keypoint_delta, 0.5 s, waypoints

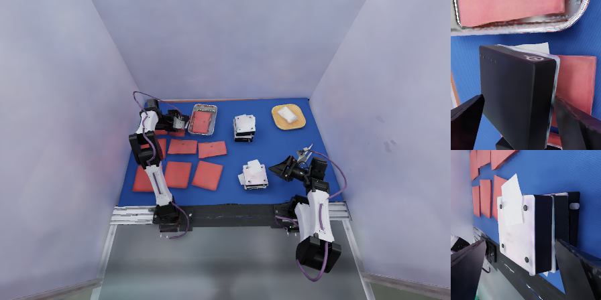R 239 819 328, -70 40 59, 51 86 2, 71. L -296 875 666, 59 71 38, -13 55 -83, 73. Camera 955, 0 88 47, 100 0 0

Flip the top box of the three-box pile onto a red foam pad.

R500500500498496500502504500 L494469470496505495497502504
